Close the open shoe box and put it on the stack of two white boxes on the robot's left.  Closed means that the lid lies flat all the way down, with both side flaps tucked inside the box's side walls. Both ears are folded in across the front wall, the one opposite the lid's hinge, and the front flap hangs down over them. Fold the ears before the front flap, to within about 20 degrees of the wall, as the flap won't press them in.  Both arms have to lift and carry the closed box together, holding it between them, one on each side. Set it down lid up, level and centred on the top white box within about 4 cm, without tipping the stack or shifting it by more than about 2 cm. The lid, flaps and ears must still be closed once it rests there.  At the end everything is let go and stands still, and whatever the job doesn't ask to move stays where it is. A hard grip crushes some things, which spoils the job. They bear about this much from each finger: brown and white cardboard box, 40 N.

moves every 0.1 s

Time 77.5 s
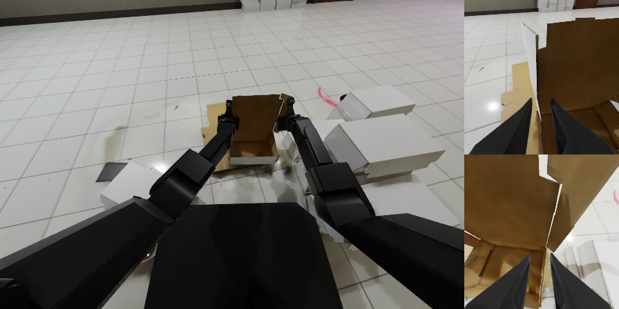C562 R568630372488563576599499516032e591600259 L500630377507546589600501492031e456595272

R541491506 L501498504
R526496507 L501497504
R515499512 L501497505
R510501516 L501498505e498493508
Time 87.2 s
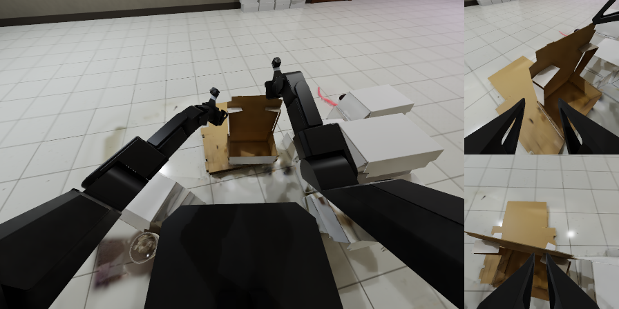C562 R544600388484573567597499525018e579586285 L489615369549554568581500442055e422582273

R483495520495498500490 L472497499502503504500
R485514524491499499490 L482503495503507506500
R484520525489499498495 L480505497503507506500
R488519508492499498495 L478514498505508510500
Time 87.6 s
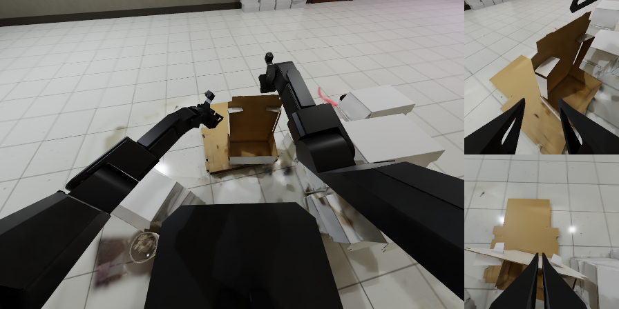C562 R540602396485579560597500525003e574578293 L486617365553554565574506433055e416579272

R494527490492499499495 L479521501508510513500
R496528472494499499500 L482520501507509511500
R497522462496500499500 L481516503505507510500
R495512458 L483513503505507509500
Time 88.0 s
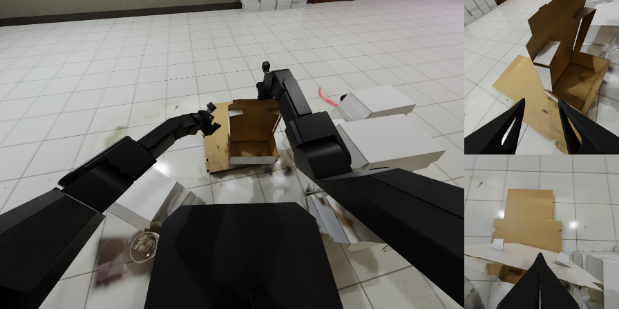C562 R538610387485583554597501526000e574583289 L484626363556556561562522424055e415577273

R496508471 L485506505504503506500
R499502476501499500500 L484506505504503507500
R501498474 L485509503505506508500
R500500468 L483513503505507509500
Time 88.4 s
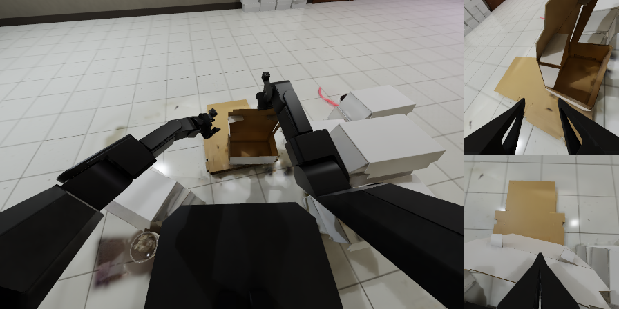C562 R538613375485583553596501526000e575591280 L483631362556557560552531421055e415575275

R500507473 L482507505504504507500
R500511477500499499500 L483507504503504507500
R500512478 L484509504506506508500
R499516473 L483513504506507509500
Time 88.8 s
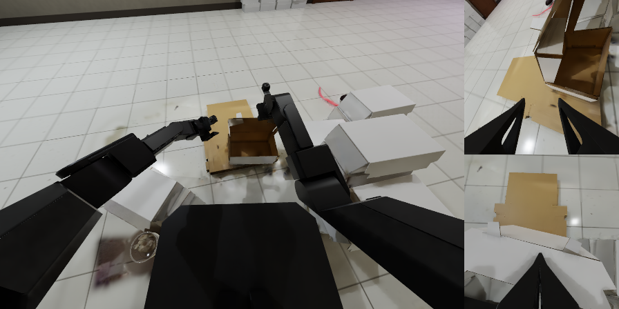C562 R538619366485584552596501526000e577597271 L481637361557559557541540418055e416574276

R500530471 L483514502505507509500
R500531476499499499500 L485512504505506509500
R500529480 L487511504506507508500
R500518487 L489506505504504506500
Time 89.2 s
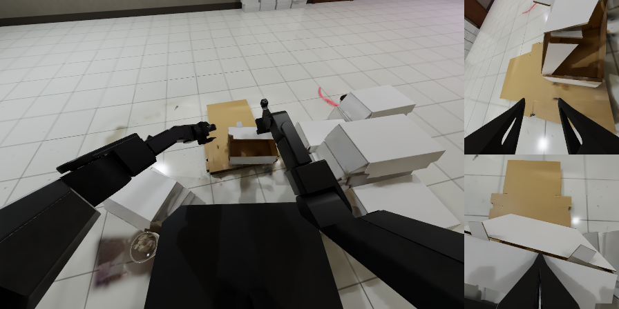C562 R538631357485584552596501527000e578602262 L477644360556562555527549417055e416572278

R500523485498500499500 L490506504503504506500
R501527486 L494506504505507506500
R500537481497500499500 L494510504506507507500
R501532483496500499500 L496506504504504505500
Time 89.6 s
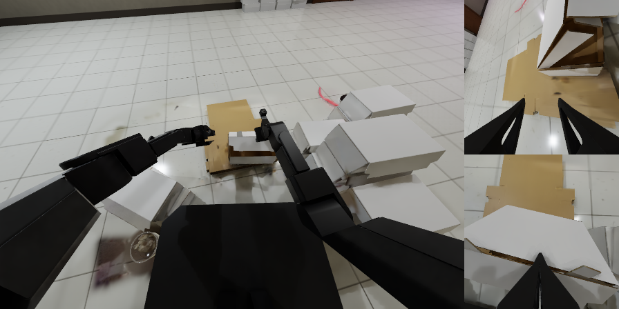C562 R539641353486585551596501526000e578604257 L475649359555564553515555418055e418572280

R500529484497499499500 L497506503503505505500
R499528486 L497507504505507506500
R499536481497499499500 L496510504505506507500
R500531481495500499500 L497505504503504505500
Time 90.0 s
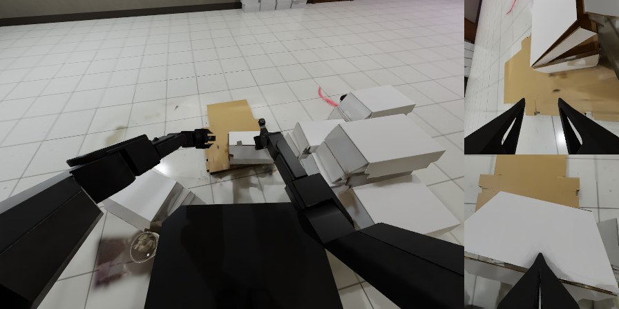C562 R539652348486586549597500526000e578606253 L475654358555566551504560420055e421572281

R499529485496500499500 L502503504
R498528491497499499500 L508502505
R498531490496499499500 L514505504
R497529491496499499500 L515507501
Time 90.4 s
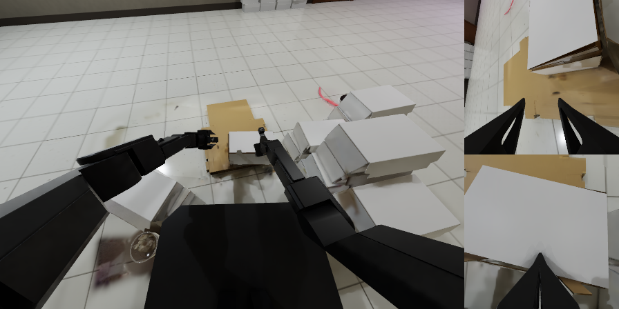C562 R541663345488588546597500525000e578606252 L479656359555566552502561421055e424574283

R495522495497499499500 L512510500
R494520496 L510511499
R495501490497499500500 L510514497
R495486481495499500500 L511514495
